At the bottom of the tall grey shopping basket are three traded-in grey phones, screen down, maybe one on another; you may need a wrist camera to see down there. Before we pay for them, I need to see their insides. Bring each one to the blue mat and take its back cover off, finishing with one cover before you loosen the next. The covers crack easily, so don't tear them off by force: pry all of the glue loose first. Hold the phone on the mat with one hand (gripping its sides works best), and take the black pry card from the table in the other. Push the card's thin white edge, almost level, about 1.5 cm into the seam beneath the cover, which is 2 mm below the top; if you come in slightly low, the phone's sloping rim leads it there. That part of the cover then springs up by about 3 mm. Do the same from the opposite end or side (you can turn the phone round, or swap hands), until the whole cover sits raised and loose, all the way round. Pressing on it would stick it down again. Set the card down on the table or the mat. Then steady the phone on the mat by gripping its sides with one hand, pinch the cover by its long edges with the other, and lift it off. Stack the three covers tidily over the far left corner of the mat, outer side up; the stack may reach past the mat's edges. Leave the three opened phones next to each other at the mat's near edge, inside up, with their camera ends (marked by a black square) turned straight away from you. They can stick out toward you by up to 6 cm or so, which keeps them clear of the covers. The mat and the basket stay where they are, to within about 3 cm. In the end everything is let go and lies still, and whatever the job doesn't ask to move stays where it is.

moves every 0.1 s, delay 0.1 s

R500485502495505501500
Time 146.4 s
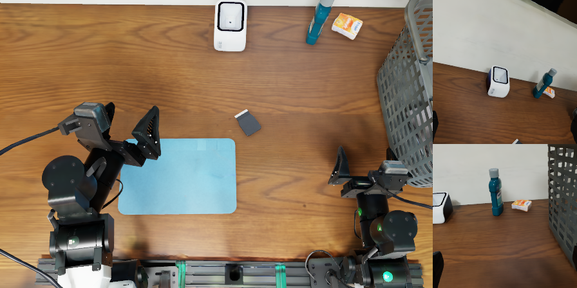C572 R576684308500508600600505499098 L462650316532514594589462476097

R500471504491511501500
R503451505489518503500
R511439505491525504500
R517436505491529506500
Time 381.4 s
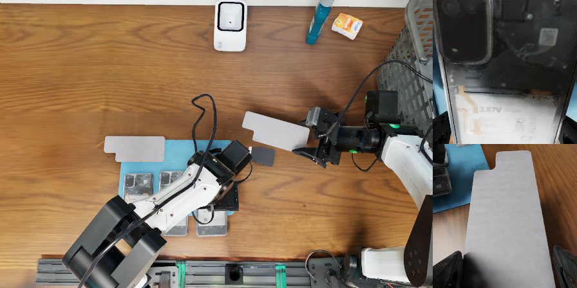C572 R545703319421557522528502596068 L495725283499600493600501505075

L500500507505504499490
L499502507505503500490
L499502507504503500490
L499500506504503500490
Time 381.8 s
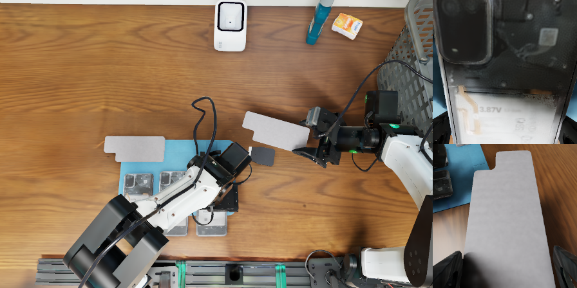C572 R545703319421557522528502596068 L496727284500600495600500503075

L498502505504503500490
L497504503504503501490
L496503503503503501490
L496501503502502501490
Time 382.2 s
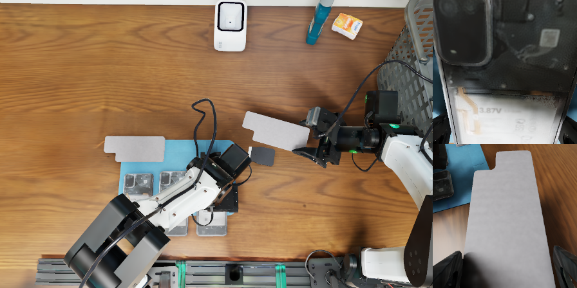C572 R545703319421557522528502596068 L496729284500600497600500503076

L497500503502502501490
L497500503502502501490
L497500503502502501490
L497500503502502501490
L497500503502502501490
L497500502502502501490
L497500502502502501490
L497500502502502501514
L497500502502502501509
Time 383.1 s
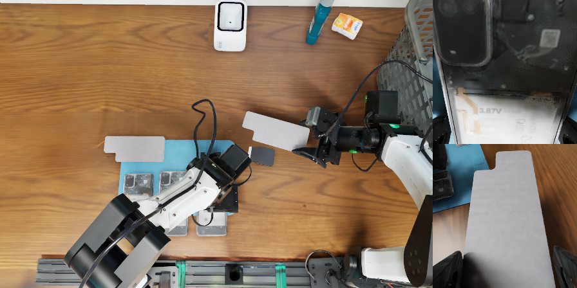C572 R545703319421557522528502596068 L496729284500600497600500502077

L496500502502502501506
L493501502
L494500502
L494500502
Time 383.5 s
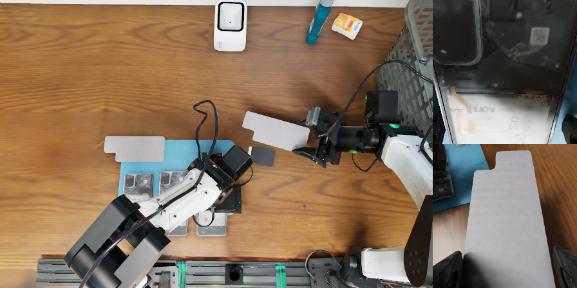C572 R545703319421557522528502596068 L497729284501600498600499501084

L494500502
L494500502
L494500502
R486502500500499500490 L497488506505501498500
R471504500500497500490 L501476510510501495500
R474505497498498500490 L501476510509501495500
R471506495495498500490 L503469513511500492500
R467508497496499500490 L503468513511500492500
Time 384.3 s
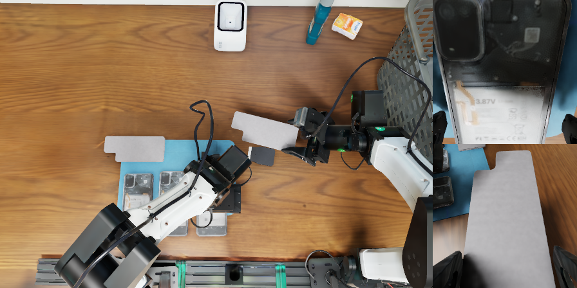C572 R538704320420557521525499597068 L497726285504600502600496500084

R462508498496498500490 L502465514512500491500
R462510496494499500490 L486470510509501494500
R462510497495499500490 L470475507505502498500
R463510497495499500490 L464480504502503500500
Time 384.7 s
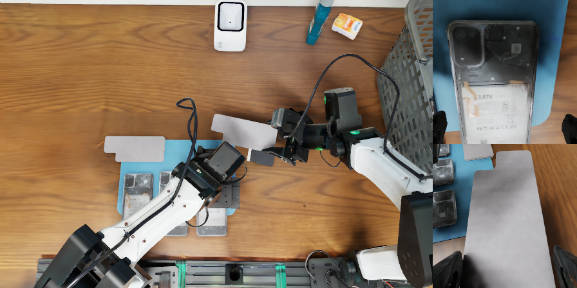C572 R527705320419556518521498598068 L497719288511599510599489499084

R464510497495499499490 L463482502502505500500
R463510499496499499490 L462483501501507499500
R461506502498499499490 L460483500501507499500
R460503505499499499490 L461483500501508499500
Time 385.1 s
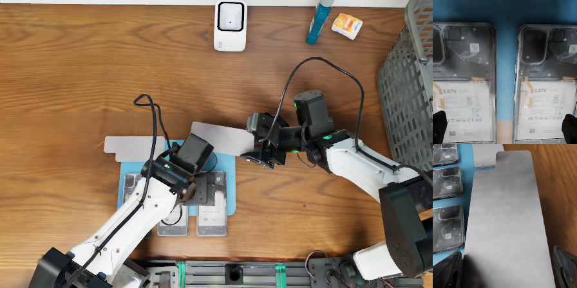C572 R513710318418556512515501599068 L481715288508599508600492500084

R459500508500499500490 L462483499501509499500
R459500509501499500490 L462484499501509499500
R458500508500499500490 L462484499501510500500
R458500507501499500490 L462483500501510500500
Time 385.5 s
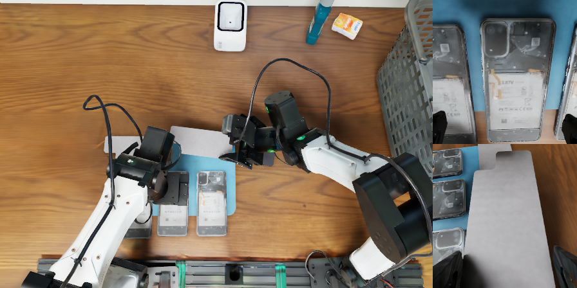C572 R500712317418557508511503599068 L466712287506600504600494498084

R457499508501498501490 L463481503502510500500
R457500508501498501490 L462479506504510500500
R456500508502498501490 L461477510506510500500
R457500506502498501490 L460477510505510501500
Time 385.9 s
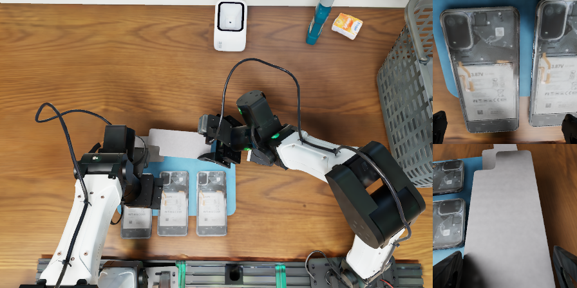C572 R486715318418557504507504600068 L452711284505600498600495495084

R456499506502498501490 L459478509504510502500
R456499507502498501490 L457479508503510503500
R456499507502498501490 L456480507503509504500
R458502506502498501490 L458481506503509504500
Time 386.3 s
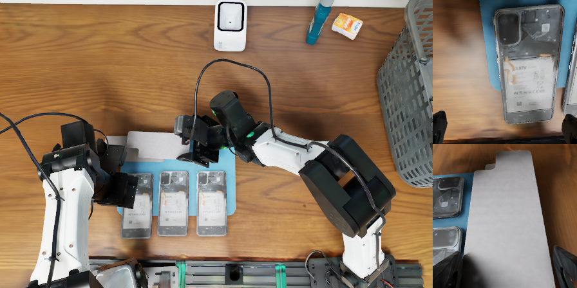C572 R473717318417556501503503600068 L439708285505600498599494491084

R462504505 L462482506503508504500
R471505504501499500490 L470484505503508504500
R477506504 L481485506503506504500
R481505505 L489486505503504503500
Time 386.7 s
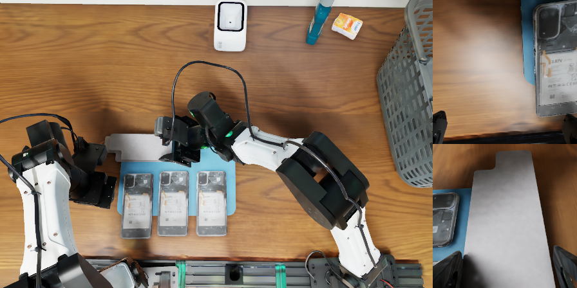C572 R462720318417556498500503600068 L429706285504600497599496485084

R486504504 L493487505503502502500
R488503503 L493487505503501502500
R489502504 L494488506504501502500
R488502504 L494487506504500503500
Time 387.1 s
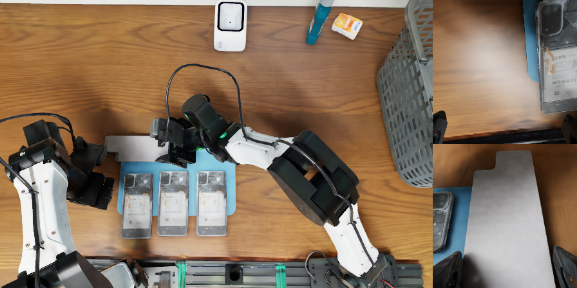C572 R460723318417556498500504600068 L428706284504600496598496483084

R489501504 L495490505503500502500
R491501504 L497492502
R492501504 L498495501
R492502504 L500497500
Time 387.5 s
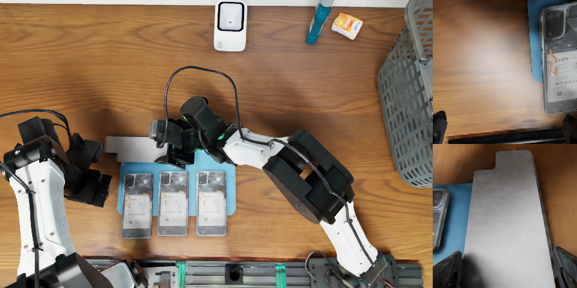C572 R459725318418556498500504600068 L427703286502600498598497482084

R493502503 L500498500
R493499503
R494499502
R494499502
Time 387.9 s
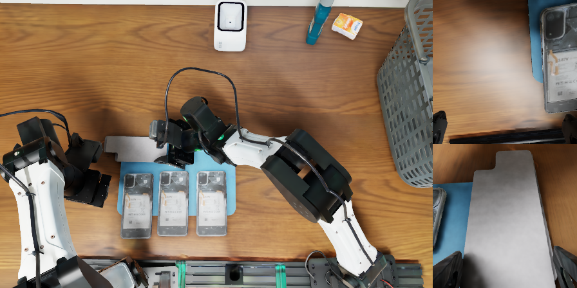C572 R459726318417556498500503600068 L427703286502600499598498482084

R494499502
R494499502
R495499502
R496499501
R498499501
R499499501
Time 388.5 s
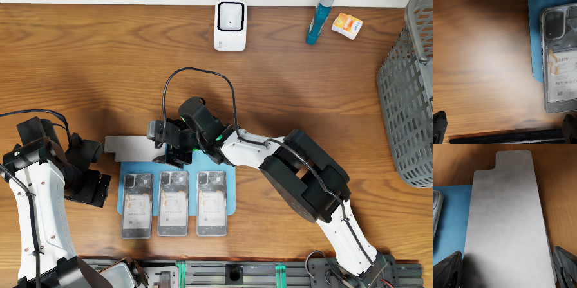C572 R457727319417556499500502600068 L427703286502600499598498482084

hold
hold
R499500501500500500516
R499501501500500500516
R500500500500500500511
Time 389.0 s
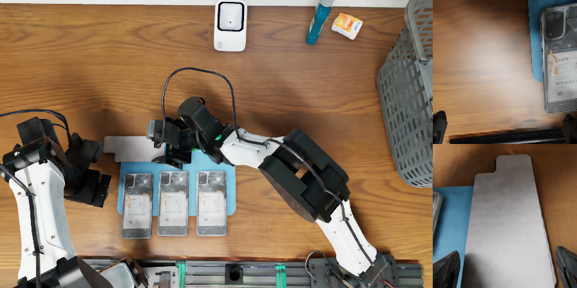C572 R457726319417556499501502600077 L427703286501600499598498482084

hold
R499487501502500502500
R497475503504500504500
R498462504505500505500
R499450506506501506500
R516441508505504502500
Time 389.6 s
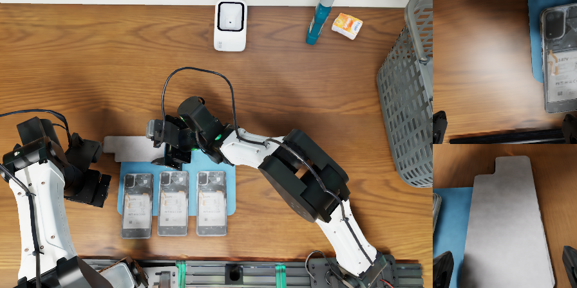C572 R457725319417555500501501600082 L427703286501600499598498482084

R534440509504508498500
R543447508503509495500
R548458511502510493500
R545468511501510493500
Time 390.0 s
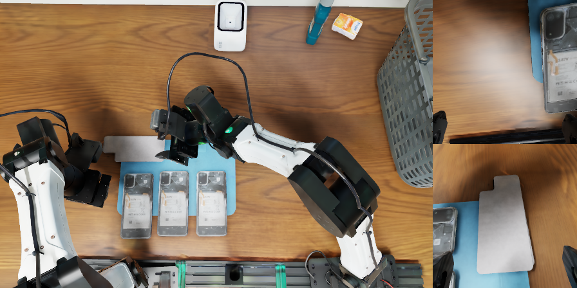C572 R464710320419559505507501600082 L427703286501600499598498482084

R543472508501509493500
R540474506501508494500
R536474505502506495500
R532477505502505496500
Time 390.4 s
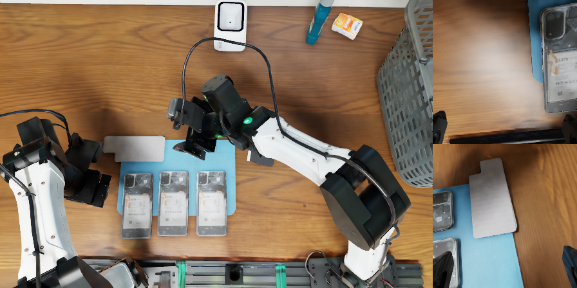C572 R476704323426566510516503599082 L427703286501600499598498482084

R524482503503503497500
R520483503503503498500
R519483502502502498500
R519482502502503498500
